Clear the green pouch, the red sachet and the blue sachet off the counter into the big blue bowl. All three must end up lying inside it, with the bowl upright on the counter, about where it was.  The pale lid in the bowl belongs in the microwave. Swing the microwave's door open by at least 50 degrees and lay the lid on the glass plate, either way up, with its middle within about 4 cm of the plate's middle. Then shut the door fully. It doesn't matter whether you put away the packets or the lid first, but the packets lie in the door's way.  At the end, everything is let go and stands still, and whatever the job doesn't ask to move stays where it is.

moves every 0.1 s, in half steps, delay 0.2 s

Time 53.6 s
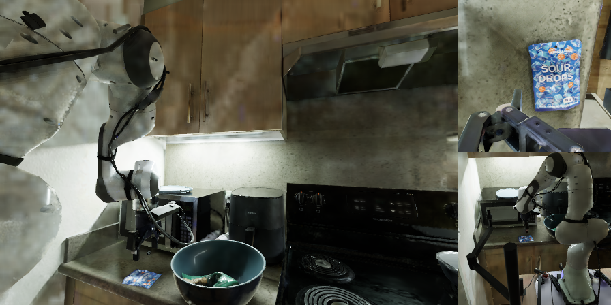C496 R425588426504600502471503404088e439448336

R482508501495494507500
R486504499495496507500
R486502496495496507500
R488500495497496506500
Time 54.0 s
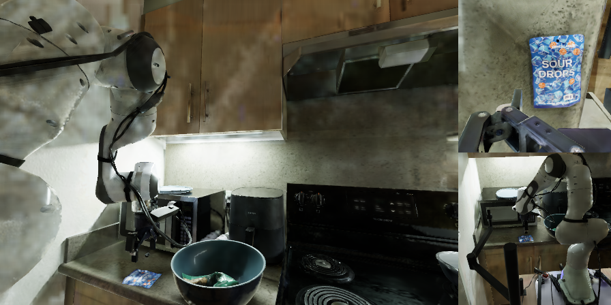C496 R423589427503600502473502404088e440449337

R487500493497496506500
R490500494496496505500
R495500496
R500500496
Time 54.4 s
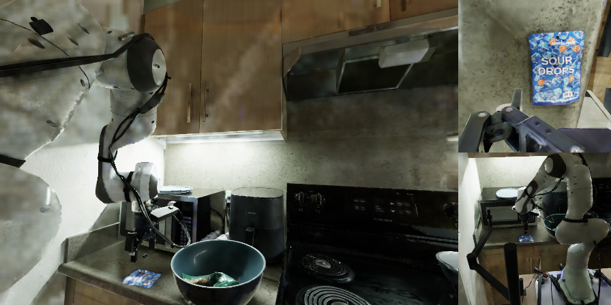C496 R422589426500600501474501403088e440449338

hold
hold
hold
hold
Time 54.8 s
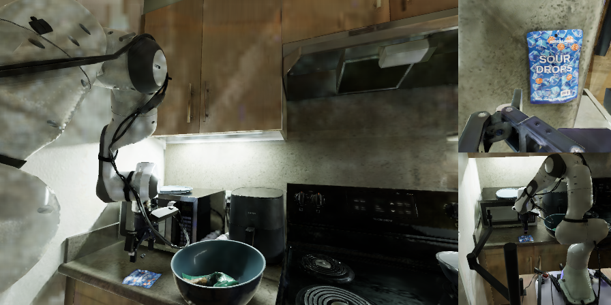C496 R422589426500600500475500403088e440449338

hold
R499524498
R501550497500496500500
R501572497500494500500
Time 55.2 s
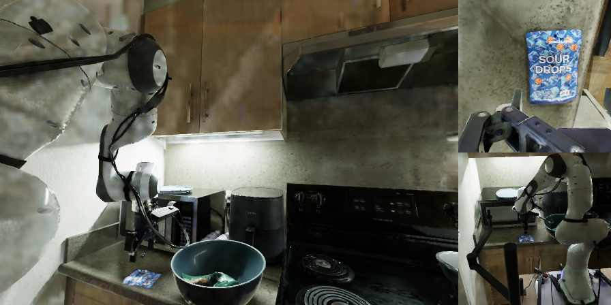C496 R422590426500600499475499403088e440450338

R501580502504492498500
R505566509505492497500
R504558512507494496500
R503546514507496496500
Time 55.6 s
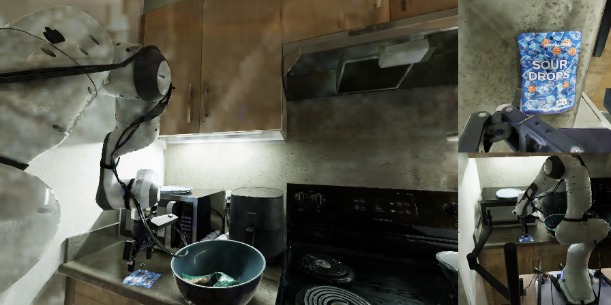C496 R421599423498600497477496403088e441453342

R501538515507498496500
R501530515507498496500
R500526513507498496500
R502524512507498496500
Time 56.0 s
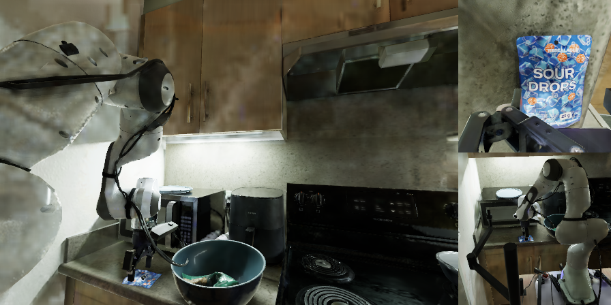C496 R421605424498600496479496402088e442457346

R502524512509500495500
R502520512509500495500
R501520511507500496500
R501520511507500496500
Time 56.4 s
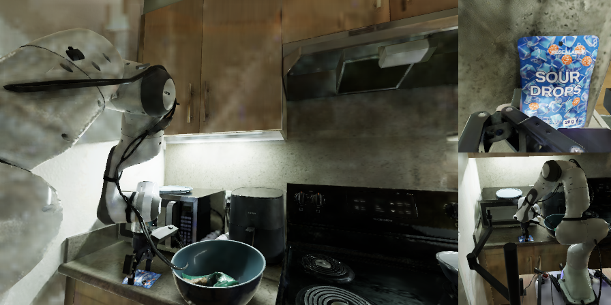C496 R422608424498600497479496402088e442459348

R501518511507500496500
R501514511509500495500
R503510510506500494500
R502510508506502494500
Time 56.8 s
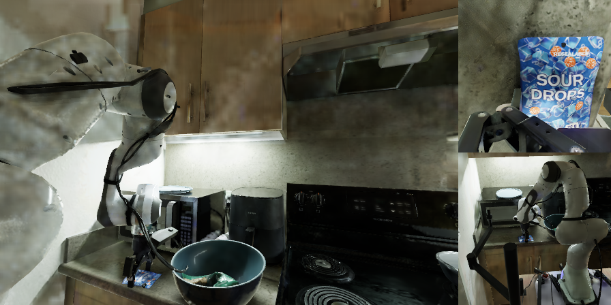C496 R421609424498600497480496402088e442460349

R502510508506502494500
R501510506506502494500
R500510504505502497500
R499508503
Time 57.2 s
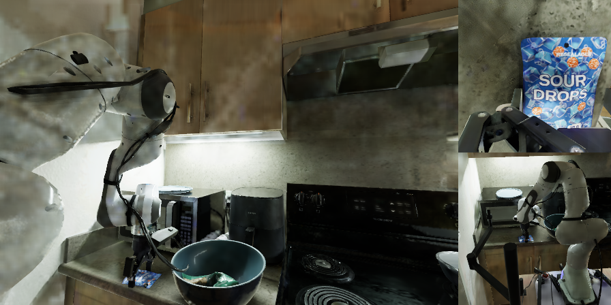C496 R422610425499600498479498402088e442460349

R500508500
R502508499
R501508497
R500506496
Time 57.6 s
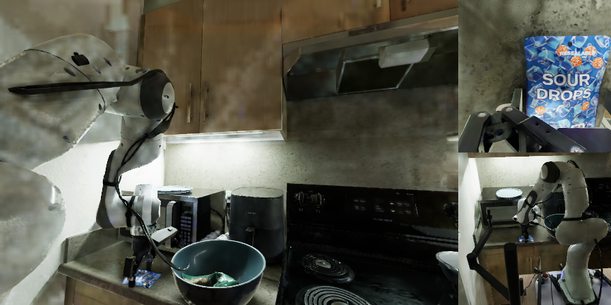C496 R422610426500600500479500402088e441460349

R500506496
R500506496
R500506496
R500506496
R500506496
R500500496500500500460
R500494496500500500460
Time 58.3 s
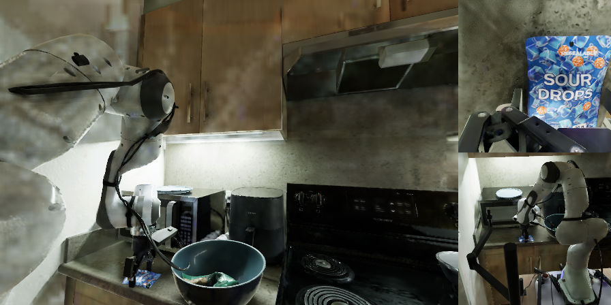C496 R422610426500600500479500402088e441460349

R500492496500500500460
R502498495500500500460
R501494490498500501460
R501494490498500501460
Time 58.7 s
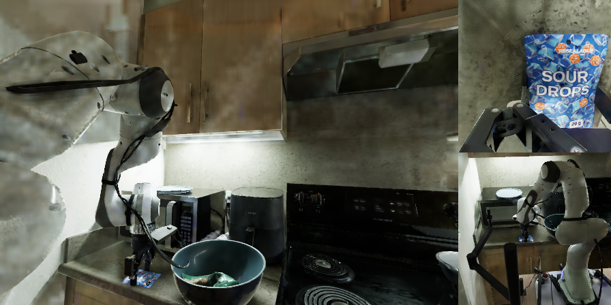C496 R421608426500600500479500402072e441459348

R501454490498500501460
R501412490
R511366487498498501490
R524328480497494499490
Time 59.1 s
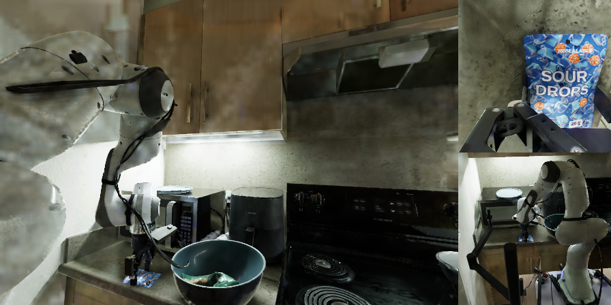C496 R421607427500600501479501402071e441457346

R524356473497494499490
R541358457496484497490
R553362446495474498490
R575362441495464498490
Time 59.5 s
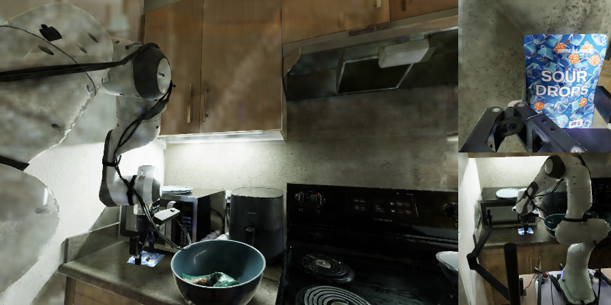C496 R424588429501600502480502402071e441449337

R593358441496460497490
R599384439496462497490
R595412440497466499490
R587436442496468500490
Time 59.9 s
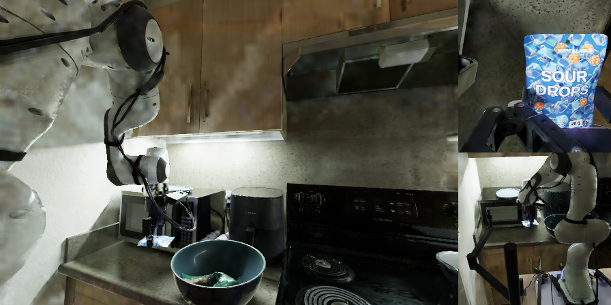C496 R437571426502600502497502400071e441442326

R556458449494476501490
R559470454494478501490
R565474456496478502490
R576476456496476502490
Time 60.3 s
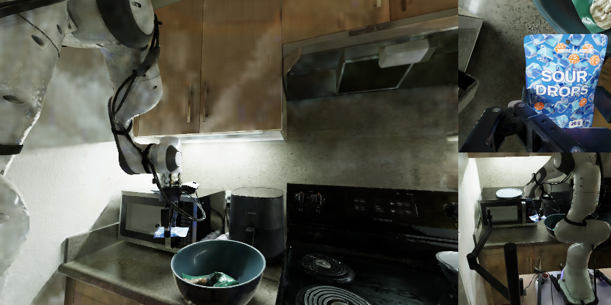C496 R450565422504600502509502400071e441439319

R563476461496480502490
R566476462496480502490
R566476462497478504490
R577476461499474503490
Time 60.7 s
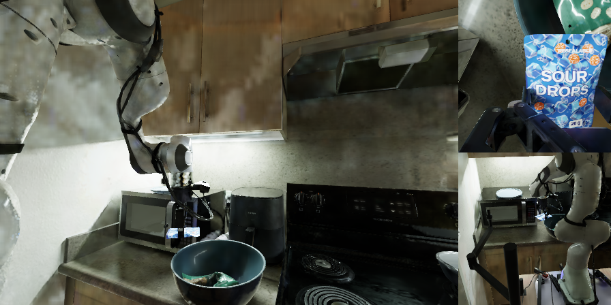C496 R462565419505600502518501402071e443438318

R561476465499480503490
R562476467499480503490
R563474470499478503490
R573474472499474503490
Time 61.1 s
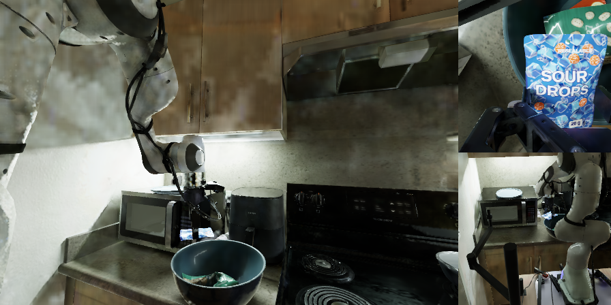C496 R474564416505600501528500404071e445438317

R560474477500480504490
R564476479500480504490
R566480480500476504490
R575482480500474504490
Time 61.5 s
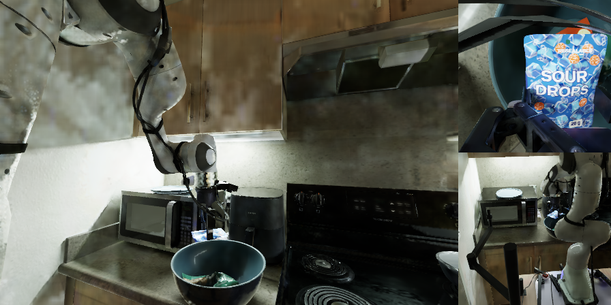C496 R485564413506600501537499407071e447438316

R558486485500480504490
R551512488500484504490
R541538491501486506490
R545558494501488506490
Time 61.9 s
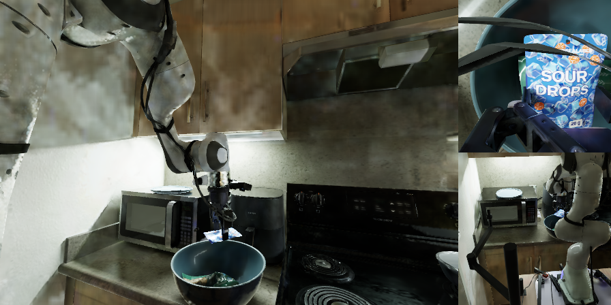C496 R497563410507600501545498411071e450439316

R535546497502490504490
R529550498502492504490
R519546501501492502490
R514544501501494502490
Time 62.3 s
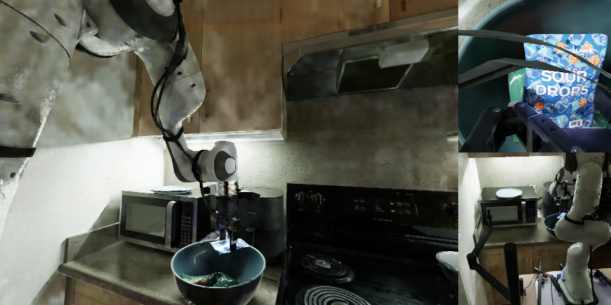C496 R502572408505600502547499412071e454441319

R513538502501494502490
R513532502
R511524503
R509516504
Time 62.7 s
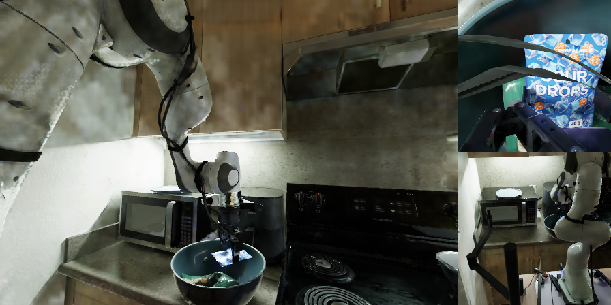C496 R503581408504600502548499412071e458444323

R507510505
R506506503
R506506503
R506506503
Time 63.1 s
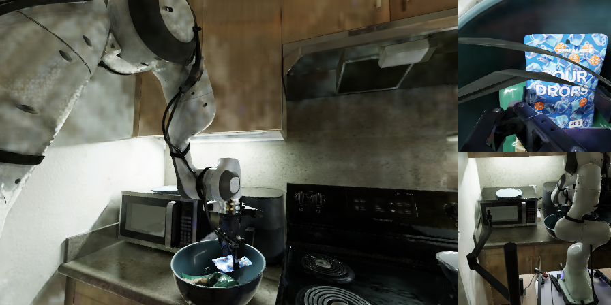C496 R503585408504600502549499413071e460446325

R505506502
R504504500
hold
hold
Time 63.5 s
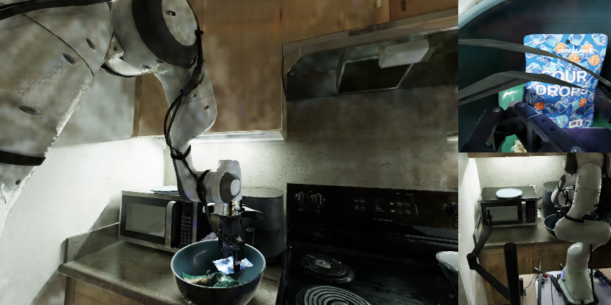C496 R504586408504600502549500413071e461447325

hold
R502498499500498500517
R502494499500498500517
R500452500500498500517
R499408498500498500512
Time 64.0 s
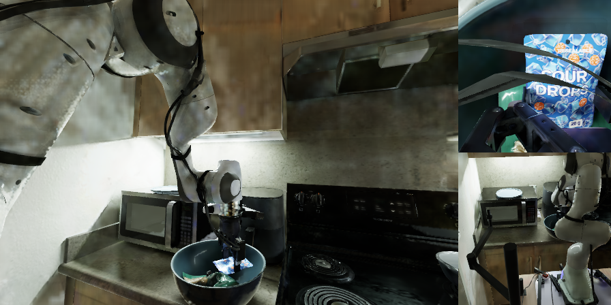C496 R504586408504600502549500413077e461446325

R482368505500496500500
R462340505500494500500
R431358512501488502500
R412386514499482503500
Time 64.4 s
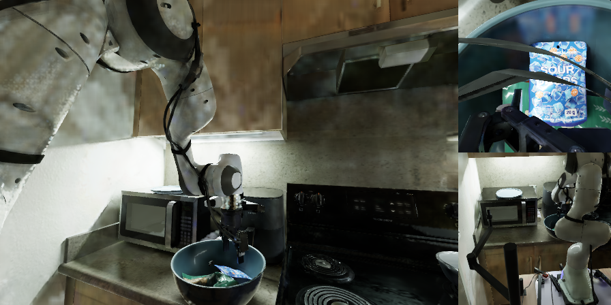C496 R505575411506600503550500413088e458444322

R401416515499478503500
R423448505497484504500
R421458506498484505500
R418460508498482505500
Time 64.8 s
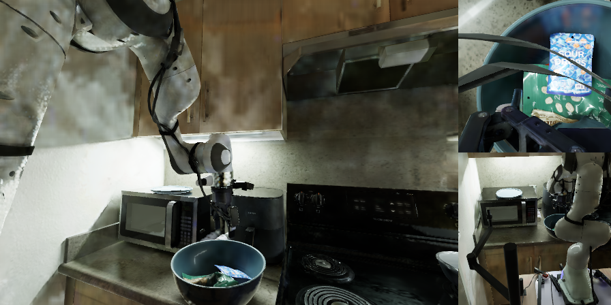C496 R495562416508600505558500418088e451439317

R407454514499480503500
R423458505497484504500
R420452507497484504500
R419450510499482503500
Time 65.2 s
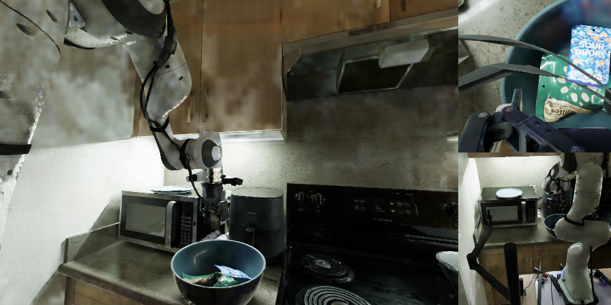C496 R485559420507600507565500424088e448439316

R409446517499480503500
R426454511497484504500
R423452512497484504500
R420450516497482504500
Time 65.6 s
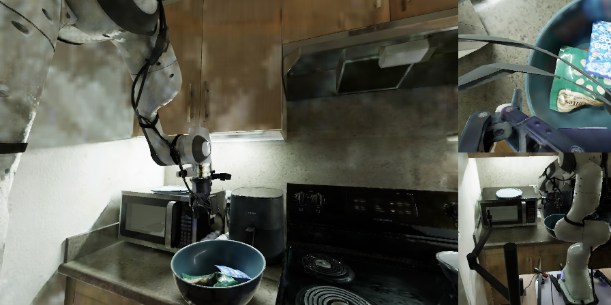C496 R474554425508599508572500430088e444438316

R411448521497480504500
R427454512497484504500
R425454513496484502500
R422454515496482502500
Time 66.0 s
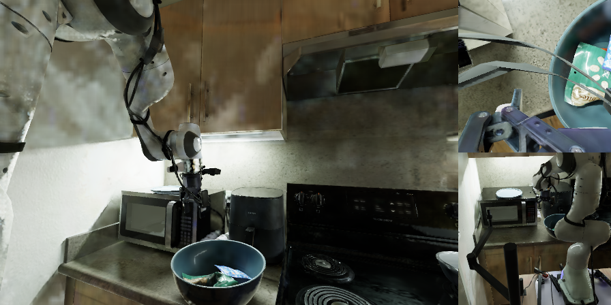C496 R466551429507599510577501436088e442437316

R412452523498478501500
R430460513496484502500
R431466519496482502500
R431472528496480500500
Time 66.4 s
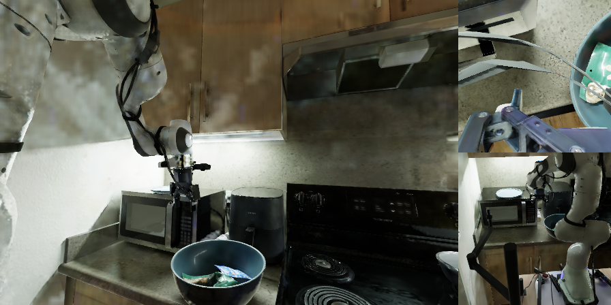C496 R454546434506599512582501443088e440438317

R423474542497478499500
R438480533496482500500
R440488540496482500500
R439494547496480500500
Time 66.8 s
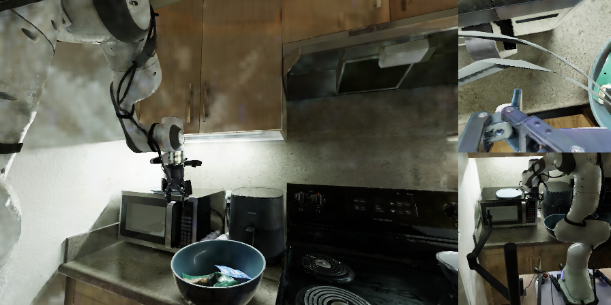C496 R445544440506599513587501451088e440439319

R437496555496480497500
R447496540496484500500
R460504540496488500500
R474508537496492500500
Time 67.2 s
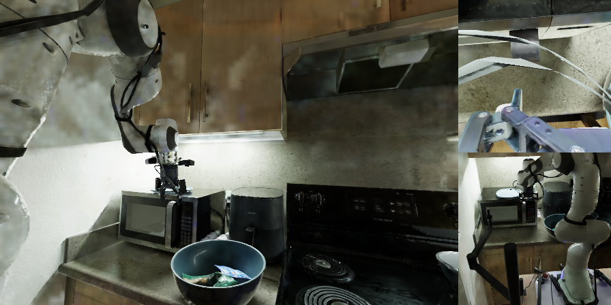C496 R438545448505599515591501459088e442441325

R482510537495492498500e524528544
R483506527495494498500e521524534
R486504524494498501500
R493502517
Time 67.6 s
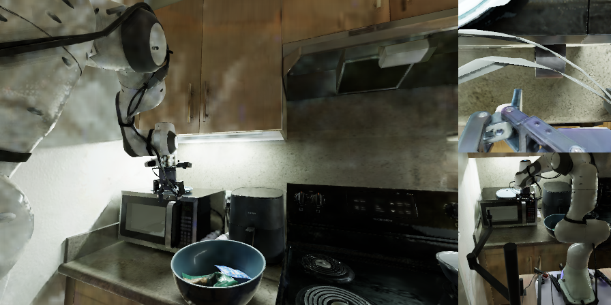C496 R437548453506599515593500463088e443444330

R496500514
R496500509
R493500508
R494498506
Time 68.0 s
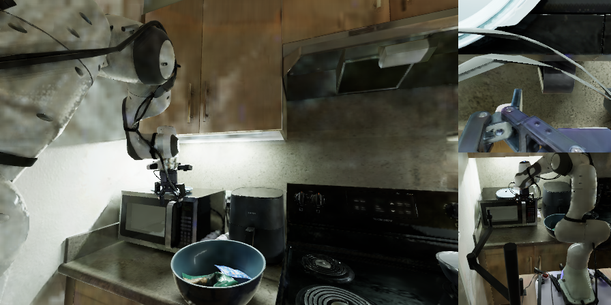C496 R437550456505599515593501464088e446447334

R493498508
R493494504
R491492500
R489488497
